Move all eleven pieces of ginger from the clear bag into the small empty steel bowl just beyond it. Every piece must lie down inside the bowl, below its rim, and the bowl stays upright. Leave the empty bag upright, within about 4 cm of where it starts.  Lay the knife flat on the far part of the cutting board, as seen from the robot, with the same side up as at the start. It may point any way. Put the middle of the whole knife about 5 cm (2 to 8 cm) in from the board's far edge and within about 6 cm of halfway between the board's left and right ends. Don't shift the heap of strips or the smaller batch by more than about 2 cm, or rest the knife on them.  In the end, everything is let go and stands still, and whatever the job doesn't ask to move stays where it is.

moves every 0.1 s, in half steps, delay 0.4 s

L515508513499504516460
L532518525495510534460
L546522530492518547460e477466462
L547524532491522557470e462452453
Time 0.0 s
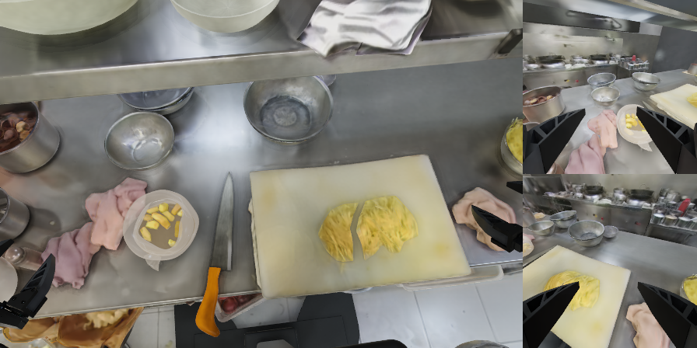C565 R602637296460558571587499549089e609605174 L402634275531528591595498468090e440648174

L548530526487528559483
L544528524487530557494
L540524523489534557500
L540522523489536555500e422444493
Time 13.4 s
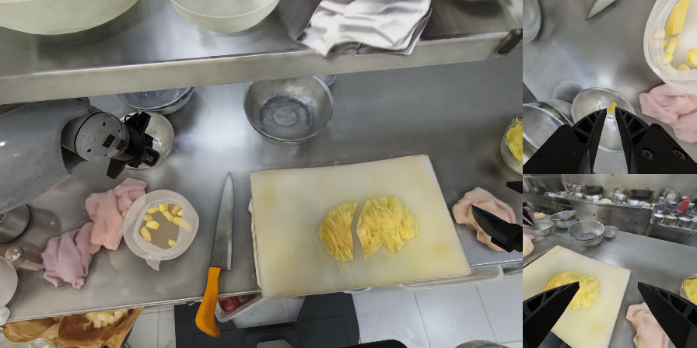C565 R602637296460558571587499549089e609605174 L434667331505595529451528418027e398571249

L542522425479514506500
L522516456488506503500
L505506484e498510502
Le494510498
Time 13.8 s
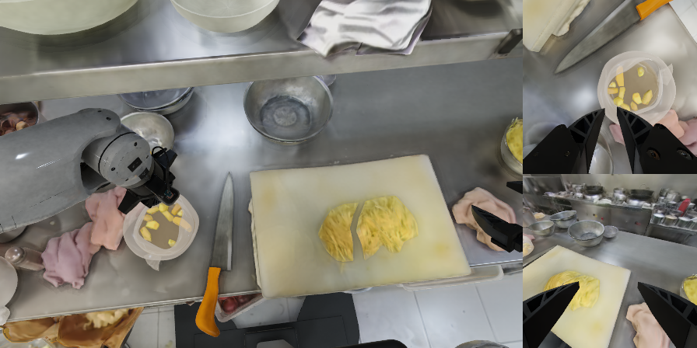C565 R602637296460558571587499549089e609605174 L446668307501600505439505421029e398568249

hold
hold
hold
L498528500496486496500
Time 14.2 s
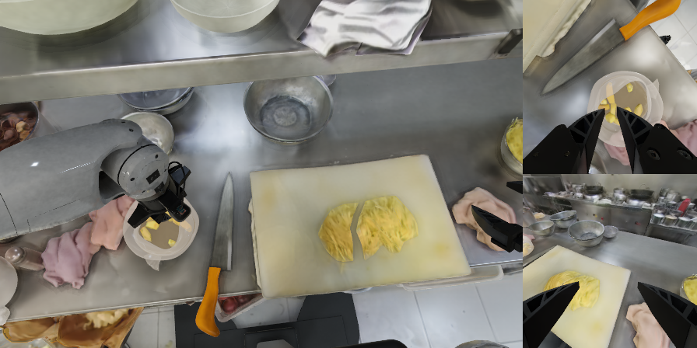C565 R602637296460558571587499549089e609605174 L449671301500600500437500422029e400569251

L498556502493472489500
L498570498493476491500
L499568494494486496500
L503552492496494498500
L502538494
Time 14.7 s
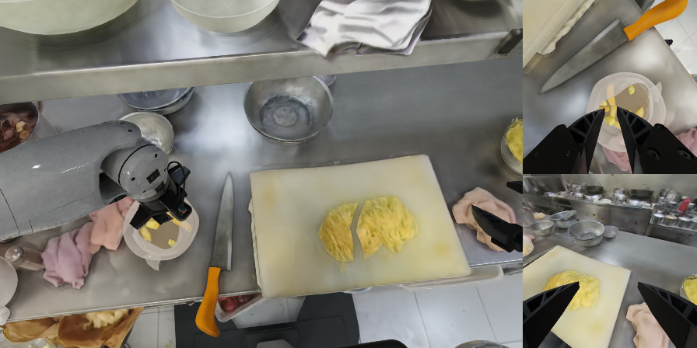C565 R602637296460558571587499549089e609605174 L449676302504600498445501417029e399571252

L502526498
L500522500
L500514500500500500471e513490513
L500508500500500500471e513484511
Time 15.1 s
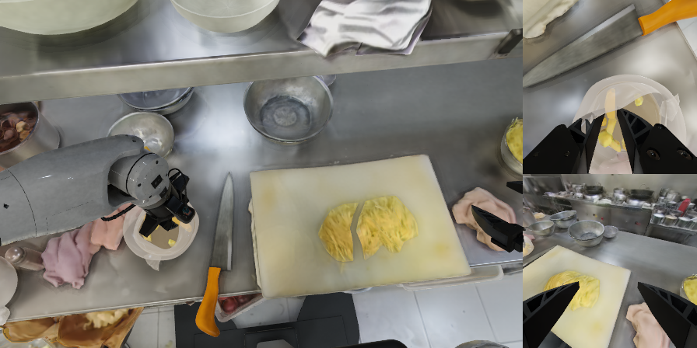C565 R602637296460558571587499549089e609605174 L449686301507600496451500413029e400576255

L500498504502502502484
L500500502500502502484
L502500502500500500484
hold
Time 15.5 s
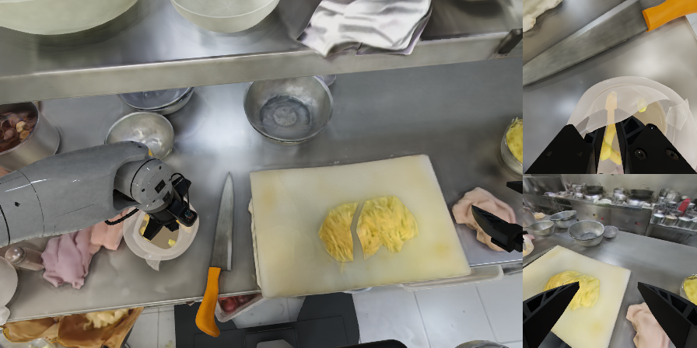C565 R602637296460558571587499549089e609605174 L449689301507600496451500413016e401576256

hold
hold
L498464502
L496430504
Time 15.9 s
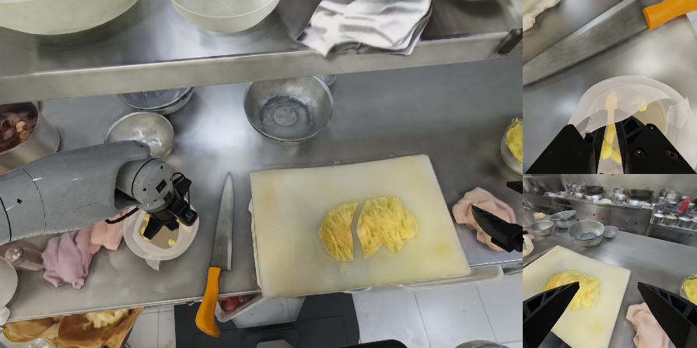C565 R602637296460558571587499549089e609605174 L449689301506600496451500413016e402574256

L488398527506500501490
L480384545510500501490
L463418585524496500490
L450458620534494499490
L441486624532494499490
L443496624534494501490
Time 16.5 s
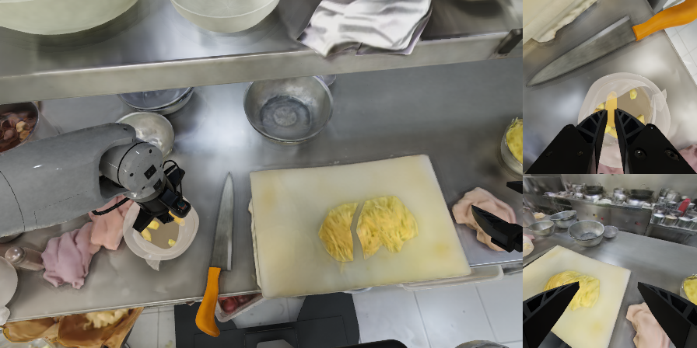C565 R602637296460558571587499549089e609605174 L447672304506600497450500413016e400570252

L444504620530494501490
L448508618524496500490e511530533
L450534612512496501490e531538557
L457562601
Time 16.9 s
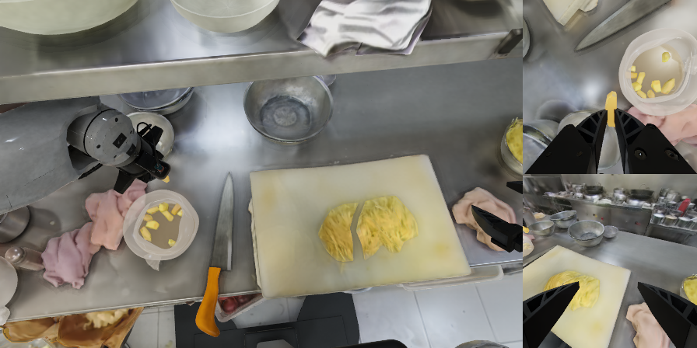C565 R602637296460558571587499549089e609605174 L436666330506597524454524414016e400570251

L474576566
L489578535
L499562514
L499544508e526510524
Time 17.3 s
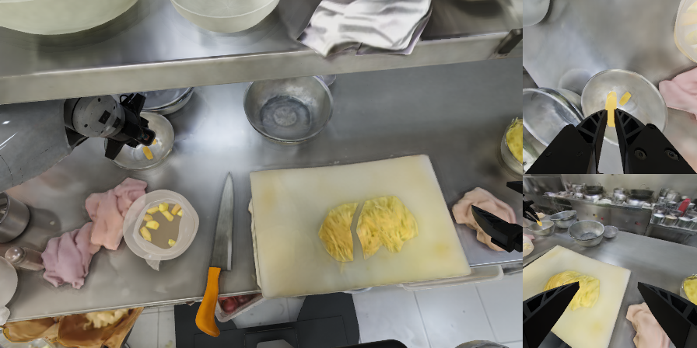C565 R602637296460558571587499549089e609605174 L425671354506594534456533417016e404576259

L502522504500500500514e523494518
L498508500500502504511
L502498502500502502508
hold
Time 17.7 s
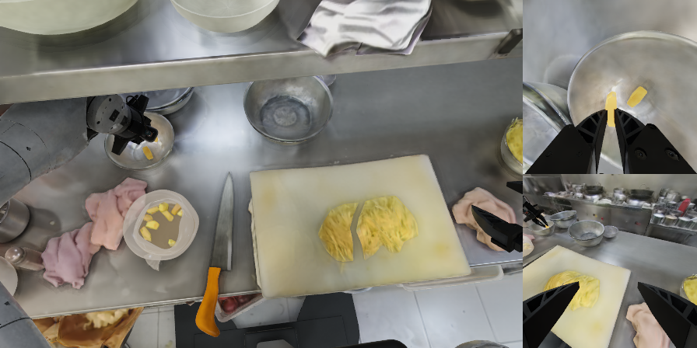C565 R602637296460558571587499549089e609605174 L424683359506594534457533416016e410582267

hold
hold
hold
hold
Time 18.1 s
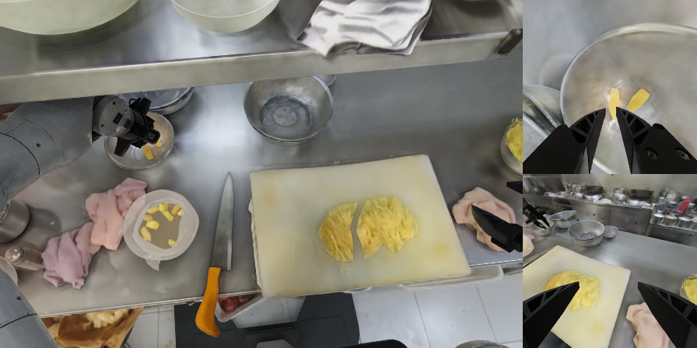C565 R602637296460558571587499549089e609605174 L424684360505594534456532416026e412581269

L497462488
L496424476
L501408440500498498500
L512416403498498496500
L526450376487500491500
L535476366477500488500
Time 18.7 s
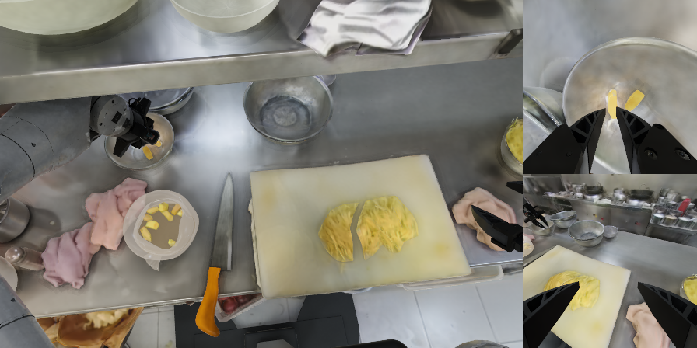C565 R602637296460558571587499549089e609605174 L424678356505594532455531416026e409577264

L538496361469500485500
L540500361465500483500
L540504363465498483500
L540504363467498485500
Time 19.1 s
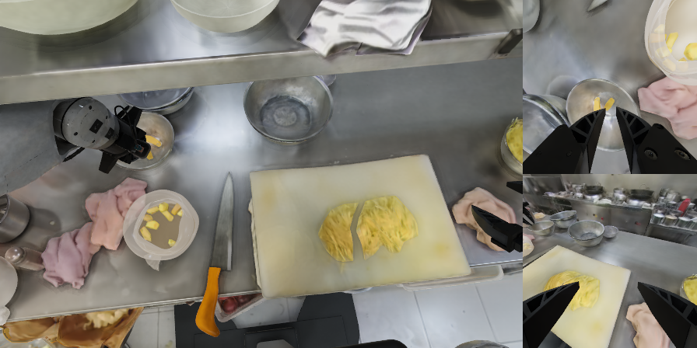C565 R602637296460558571587499549089e609605174 L429668332509597522457524413026e400569250

L532516386475500488500
L525524412485500491500e477530464
L514516451492498497500e484524477
L507506485
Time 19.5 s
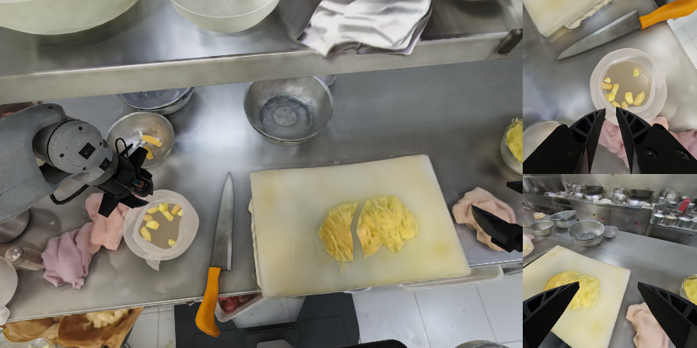C565 R602637296460558571587499549089e609605174 L437669302520598496459505409026e394570241

hold
hold
hold
hold
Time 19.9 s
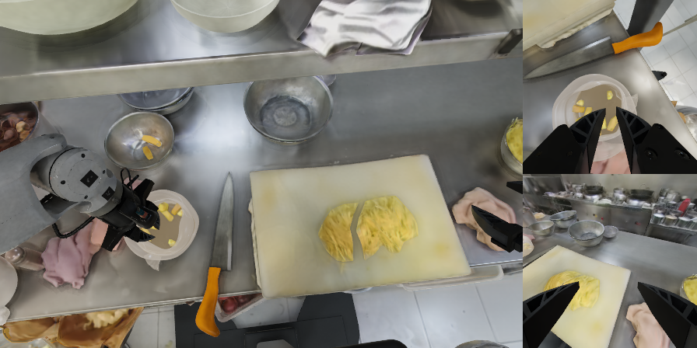C565 R602637296460558571587499549089e609605174 L440672291523597490459500409026e391573236

L510528497502508504500
L519556494505516508500
L521568486503516508500
L517570483499510506500
L511554487498504504500
L505538490
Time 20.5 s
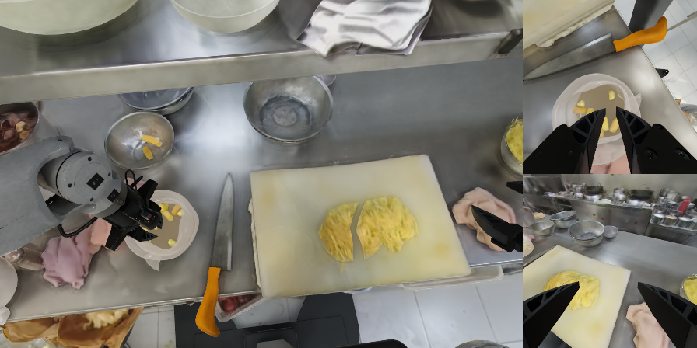C565 R602637296460558571587499549089e609605174 L442677291520598491455502411026e392573239

L502526496
L502522496
L502514498500500500474
L500508500500500500474
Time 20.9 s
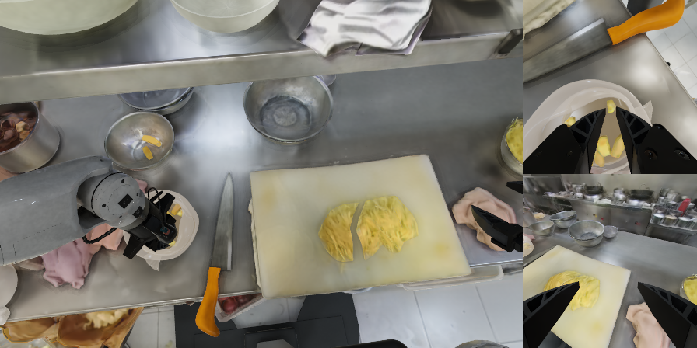C565 R602637296460558571587499549089e609605174 L445688289517598491451500413026e394575245

L498504502500500500487
L498502502500500500489
L498502500500500500489
L498502500500500500489
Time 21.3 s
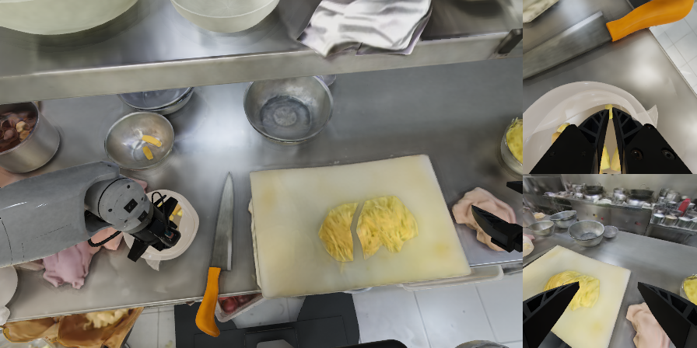C565 R602637296460558571587499549089e609605174 L445690289517598490451500413012e395576246

L492464503
L485428507
L479394532510506501490
L470378550516510501490
L456410593530524504490
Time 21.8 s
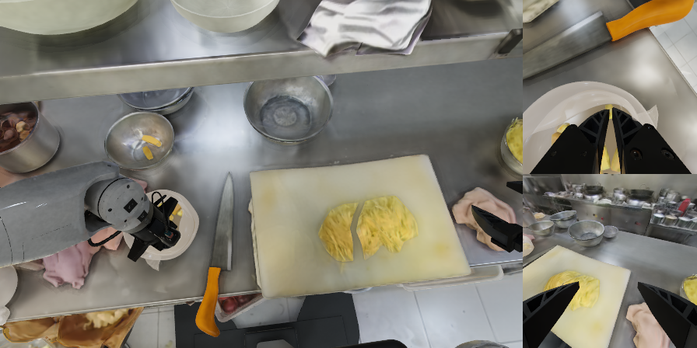C565 R602637296460558571587499549089e609605174 L444689288517598489451499413012e394575244

L445452626542536507490
L439482629545542514490
L441492630545544518490e501512514
L443502626537538519490
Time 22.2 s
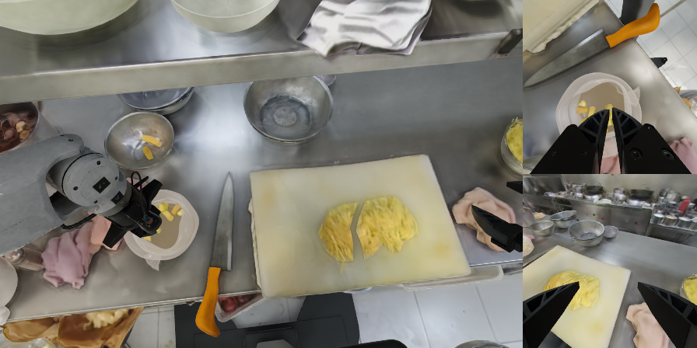C565 R602637296460558571587499549089e609605174 L438669298515599499442508419012e392571238

L443506624531532517490
L448534614515518509490
L453562606
L470582570
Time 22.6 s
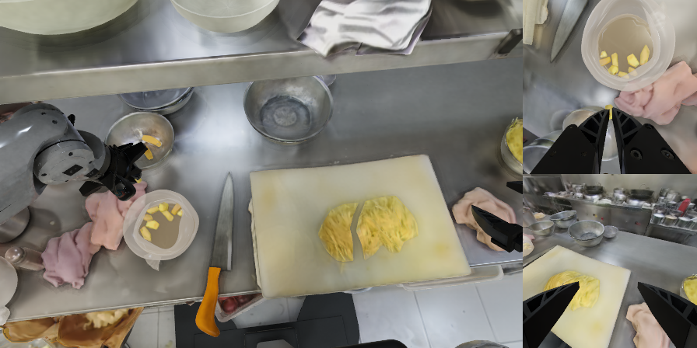C565 R602637296460558571587499549089e609605174 L425666327507596528418521446012e394572242

L489588535
L499570514
L499546508
L502522504500500500514
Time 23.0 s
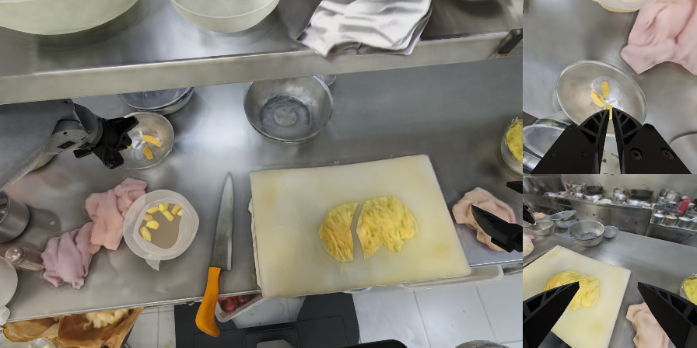C565 R602637296460558571587499549089e609605174 L415675348506594535414522455012e400576254

L502508502500500500512e515488513
L504500502502500500509e513484511
L500494504
L504496502
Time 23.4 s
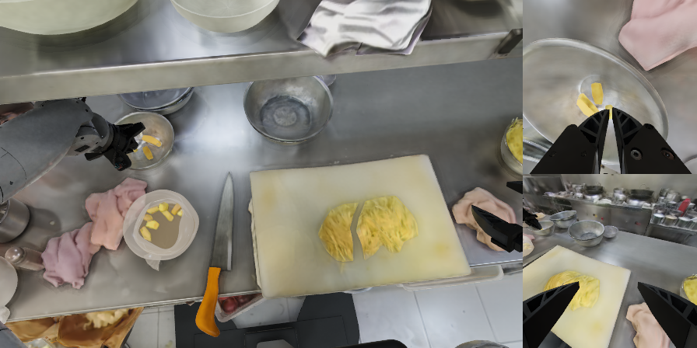C565 R602637296460558571587499549089e609605174 L415686350505594533414521454014e404580261

hold
hold
hold
hold
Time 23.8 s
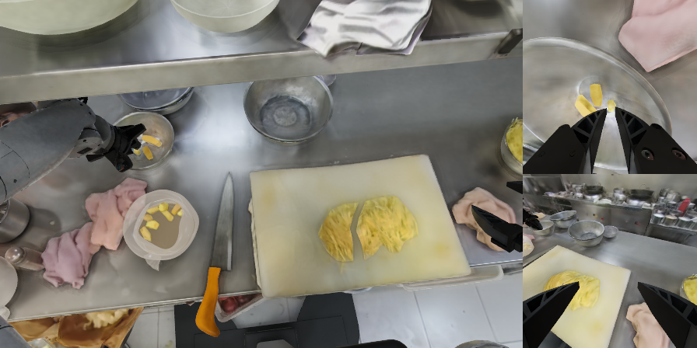C565 R602637296460558571587499549089e609605174 L415686350505594534414522454023e405579262

hold
hold
hold
hold
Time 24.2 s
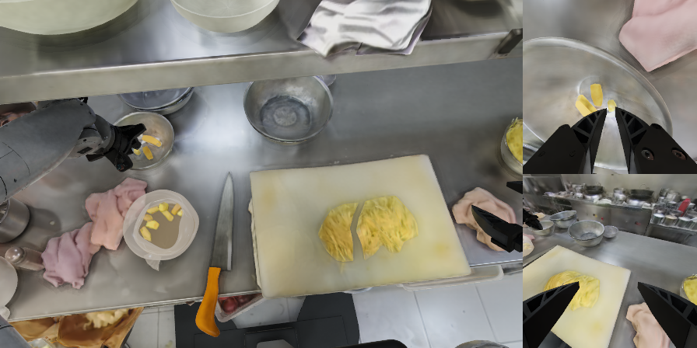C565 R602637296460558571587499549089e609605174 L415686350505594534414521454023e404578260

L499468488
L496434476
L504410452498506504510
L518404429496514506510
L548432410491532511506
L563464399487544517500
L575490390483550517500
L575496392483552515500
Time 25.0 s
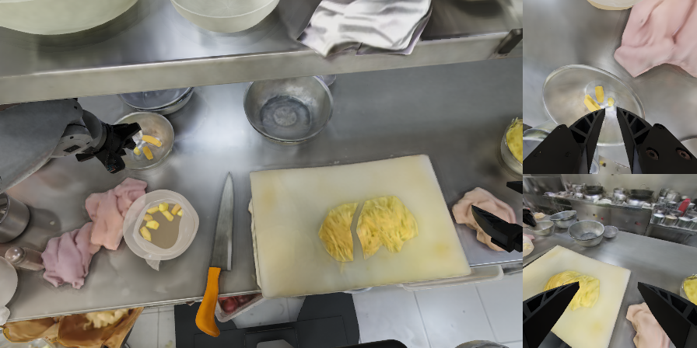C565 R602637296460558571587499549089e609605174 L417671339504595530411517459032e400571253

L562510411487538509500
L546520432492524505500e494506496
L521516462496512504500
L507506489
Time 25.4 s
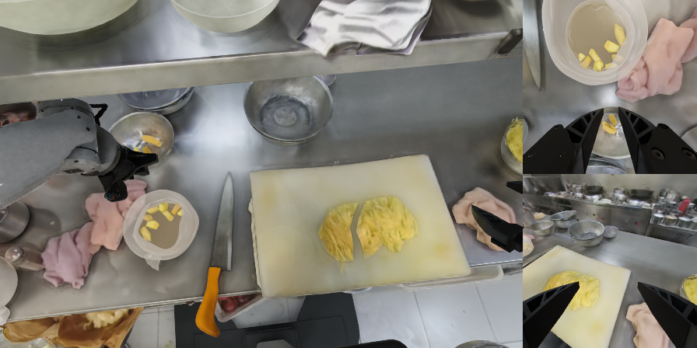C565 R602637296460558571587499549089e609605174 L432668317501598517400503492033e398564245

hold
hold
L500526504500504500500
L499554508500508500500
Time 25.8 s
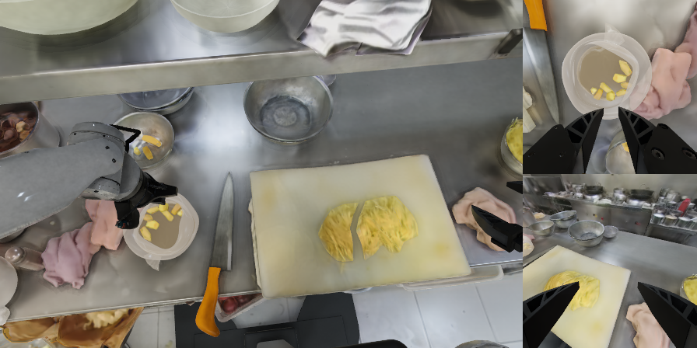C565 R602637296460558571587499549089e609605174 L438670308501599514400500503033e397564244

L500566502498506500500
L500564502
L502548502
L502534500
L502524502
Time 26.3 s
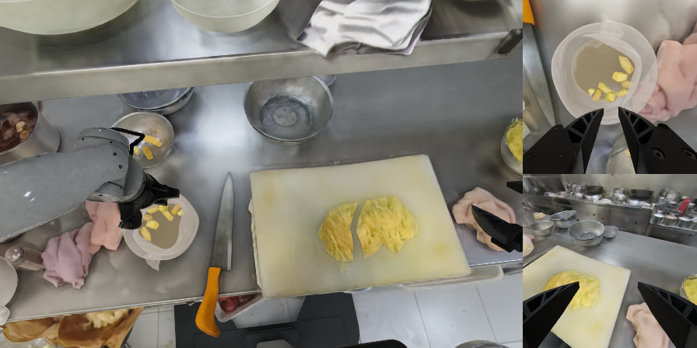C565 R602637296460558571587499549089e609605174 L438678310501599515400500507033e398567247

L500522502
L500514502498502500467
L500506500498502500467
L500500502500500500481
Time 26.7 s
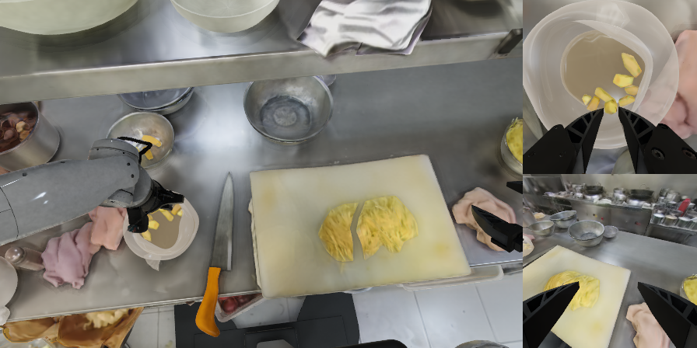C565 R602637296460558571587499549089e609605174 L438686311501599514400500507033e399570251

L500500500500500500482
L500500500500500500482
L500500500500500500482
L501462494
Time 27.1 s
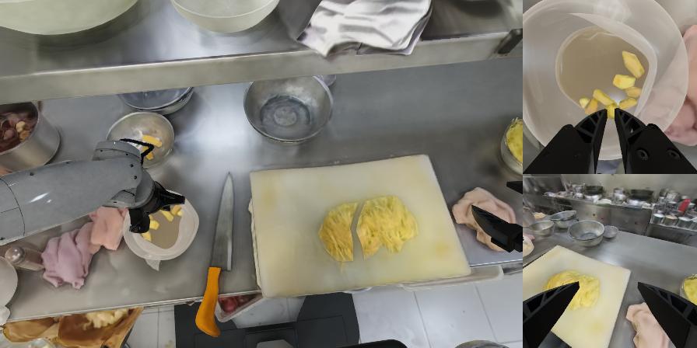C565 R602637296460558571587499549089e609605174 L438687311501599513400500507018e400571252

L499422486
L492392521510490497490
L488384553519480494490
L479422603525472490490
L472466638527466488490
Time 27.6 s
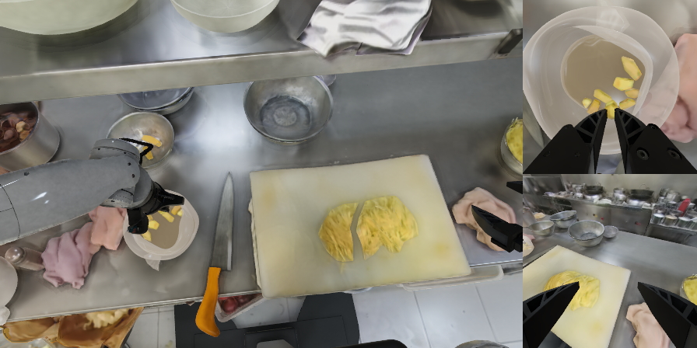C565 R602637296460558571587499549089e609605174 L438681308501599512400500508018e399569249

L470516638519472490490
L473544632511482493490e537544581
L479572589502492498490e534552573
L490590549
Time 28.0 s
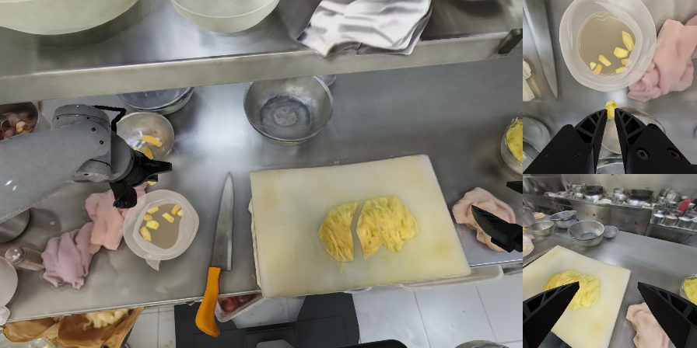C565 R602637296460558571587499549089e609605174 L434664328504596529401508488018e399566247

L494576520
L497552508
L500526504500500500514
L502510500500500500508
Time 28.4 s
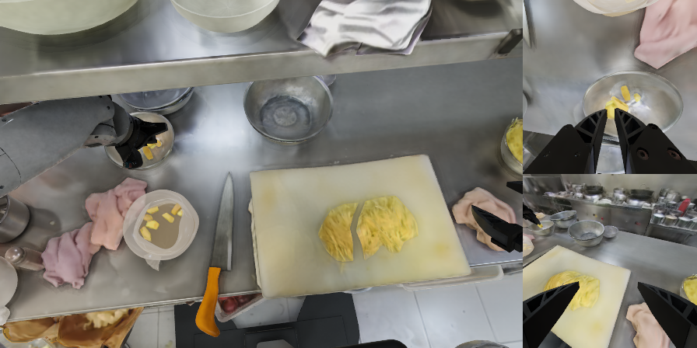C565 R602637296460558571587499549089e609605174 L430676348505594534403512481018e404573259

L502500502500500500506e511488507
Le509486507
L498496504
hold
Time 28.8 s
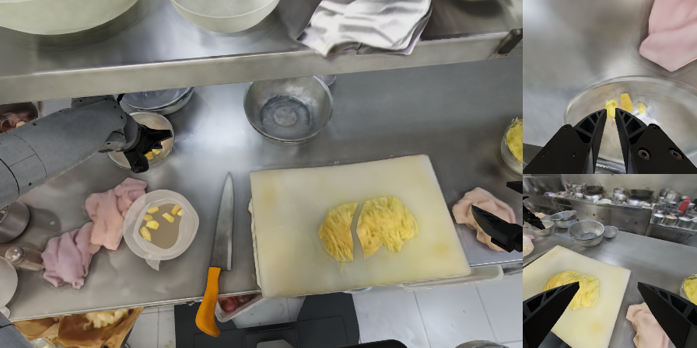C565 R602637296460558571587499549089e609605174 L429683349505594534403512481027e407577263

L496502500
hold
hold
hold
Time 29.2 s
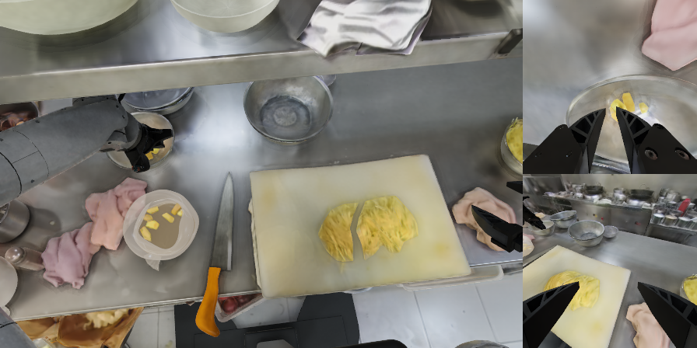C565 R602637296460558571587499549089e609605174 L430682350505594534403512481026e408576264

hold
hold
hold
L499464486
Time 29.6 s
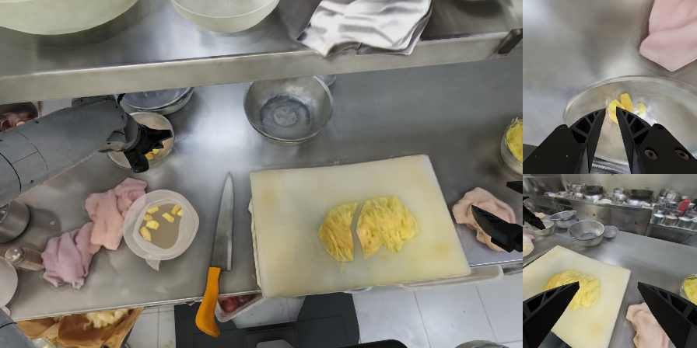C565 R602637296460558571587499549089e609605174 L429683350505594533403512481026e407575263

L496428474
L496416433496496500500
L499426396490492501500
L505458370478482504500
L508482362467474507500
L510498358463474511500
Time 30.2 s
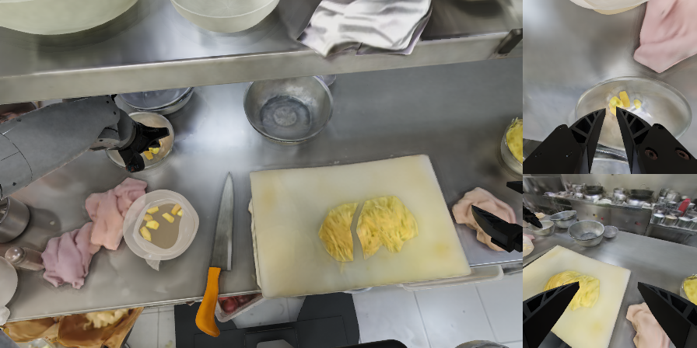C565 R602637296460558571587499549089e609605174 L429672342504595531403511479026e404570257

L510502360465474513500e492492479
L510514384475482510500e489506483
L512526409484488505500
L504518448490494503500
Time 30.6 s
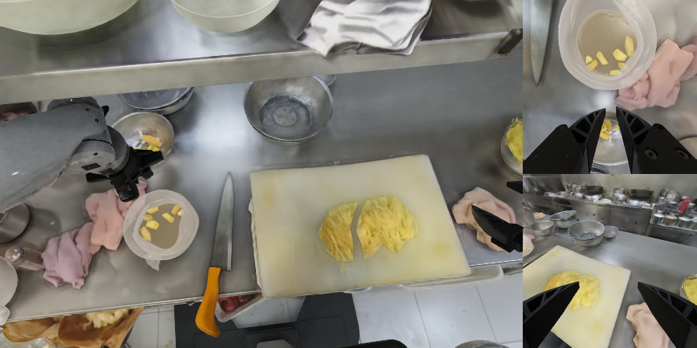C565 R602637296460558571587499549089e609605174 L430668313495599509408499461026e399564247

L501506484
hold
hold
L496530496500492500500
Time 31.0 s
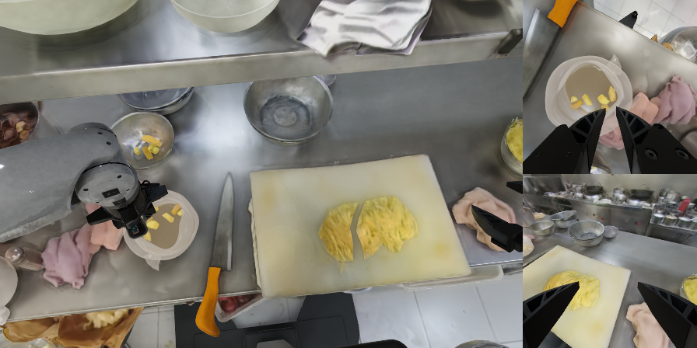C565 R602637296460558571587499549089e609605174 L432671295489599495413488453026e398563245

L495558494500484500500
L493572487496486500500
L493572487496492500500
L495556490
L497538490
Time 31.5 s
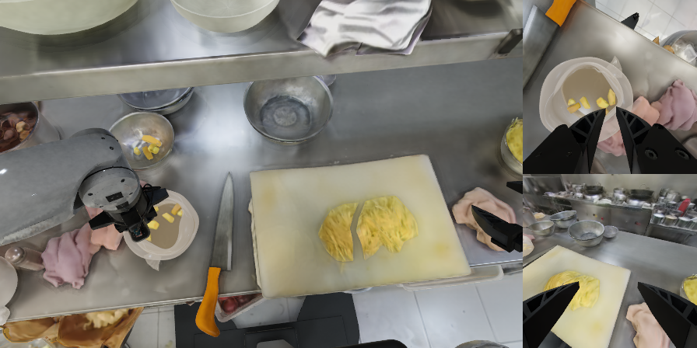C565 R602637296460558571587499549089e609605174 L431677295490599495416489447026e398565247

L496526496
L496522496
L498514498500500500473
L500508498500500500473
